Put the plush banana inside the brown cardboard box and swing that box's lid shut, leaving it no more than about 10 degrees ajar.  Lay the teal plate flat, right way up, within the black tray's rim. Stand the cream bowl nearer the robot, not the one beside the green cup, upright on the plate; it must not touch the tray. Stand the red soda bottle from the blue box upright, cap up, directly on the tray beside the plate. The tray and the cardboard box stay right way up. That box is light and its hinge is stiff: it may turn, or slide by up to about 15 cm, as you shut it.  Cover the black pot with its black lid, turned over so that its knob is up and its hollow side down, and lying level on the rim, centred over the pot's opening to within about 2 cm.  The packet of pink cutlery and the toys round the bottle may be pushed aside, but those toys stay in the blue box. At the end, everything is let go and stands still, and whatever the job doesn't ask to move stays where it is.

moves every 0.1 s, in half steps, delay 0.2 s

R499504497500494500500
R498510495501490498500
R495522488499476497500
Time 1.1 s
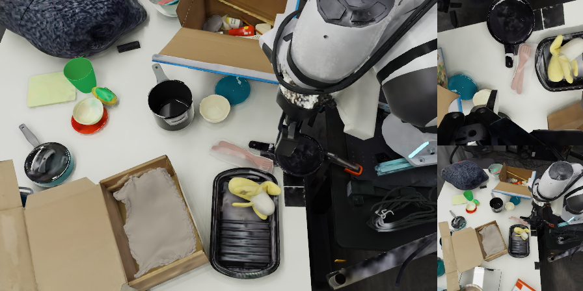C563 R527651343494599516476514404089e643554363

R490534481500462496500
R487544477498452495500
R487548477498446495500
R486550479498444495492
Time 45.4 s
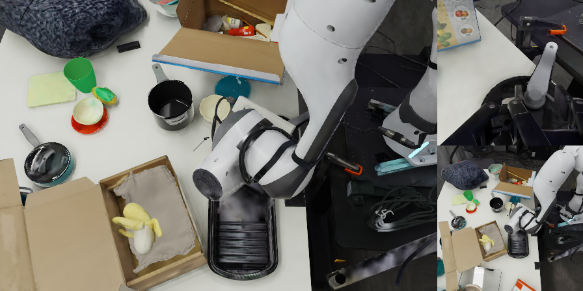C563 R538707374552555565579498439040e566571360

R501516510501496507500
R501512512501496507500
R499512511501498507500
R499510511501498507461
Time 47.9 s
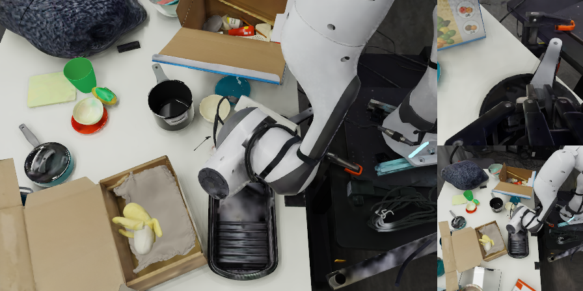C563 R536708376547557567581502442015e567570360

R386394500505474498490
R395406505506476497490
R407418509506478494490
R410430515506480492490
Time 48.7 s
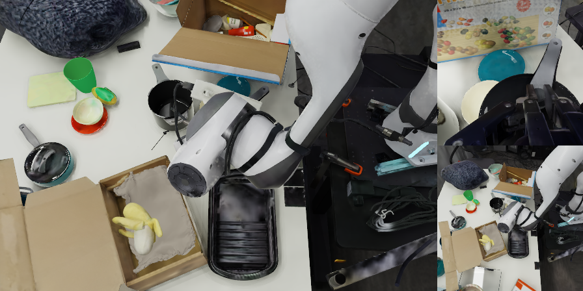C563 R507689378526559576592508462015e571567361

R406466540501486489490
R400480537501484489490
R396492533501482489490
R395500530501482489490
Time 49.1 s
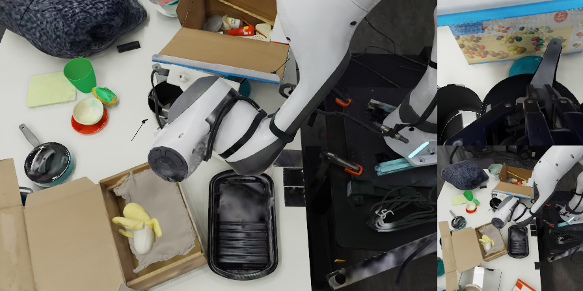C563 R495683384520559578595507470015e569567363

R420502518501486489490
R426504515501488489490
R432506513503488490490
R433504511503488490490
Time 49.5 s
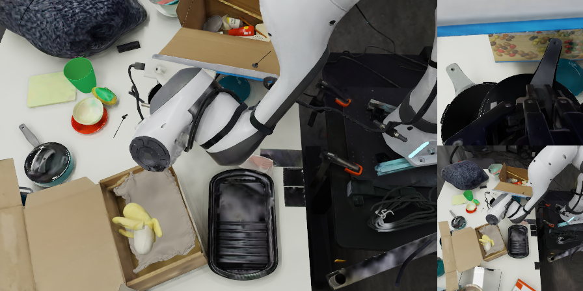C563 R483683389515560579597506478015e565571364

R437504512504488488490
R445504509504490488490
R452502508503492490490
R460502508503494490490
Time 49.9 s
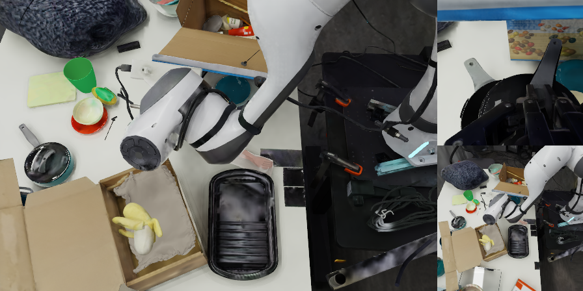C563 R476684391511559580599504483015e562573364

R462500507502494492490
R465500506502494492490
R465500506505494491490
R467500507505496491490
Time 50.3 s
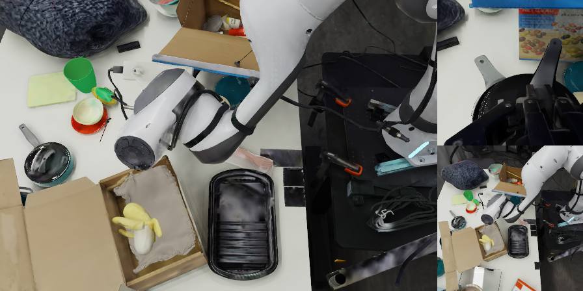C563 R472685392509559580599503486015e560576364

R472500505505496491490
R478500504504498493490
R481498501504498493490
R484496500504498493490
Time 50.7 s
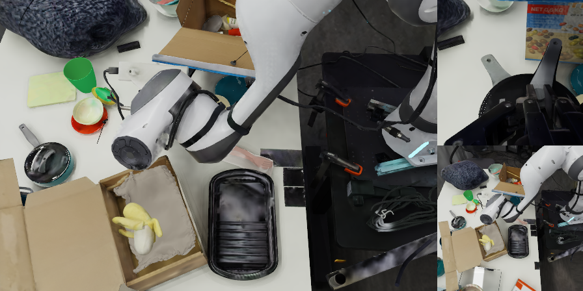C563 R470685393508558581599502488015e559577364

R484494500501498494490
R485494499501500494490
R487494500503500495490
R494496499
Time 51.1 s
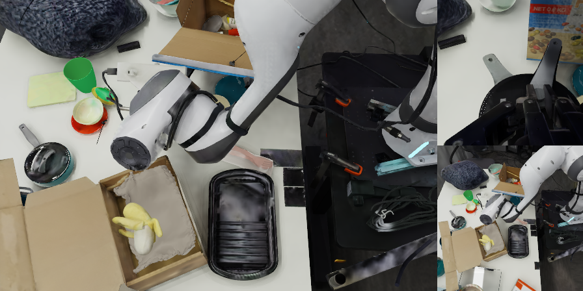C563 R469686393508558581599501489015e558577364

hold
R506498497
R506498497
R506498497
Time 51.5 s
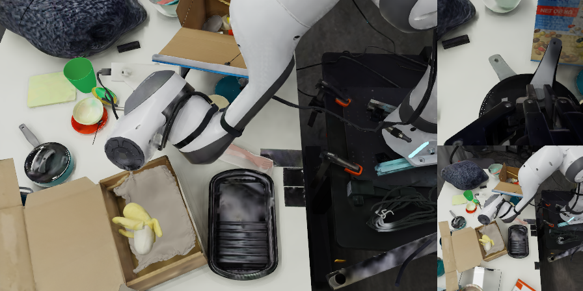C563 R467685393508557582600500490015e557579364

R505498498
R504498500
R504498502
hold
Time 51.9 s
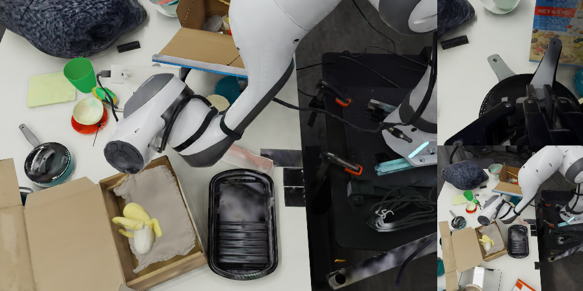C563 R467685393509557582599499489015e557579363

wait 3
R503502499
R503504499
R504510500
R505516498
R505518498
R504522500
R504522500
R503520499
R503518499
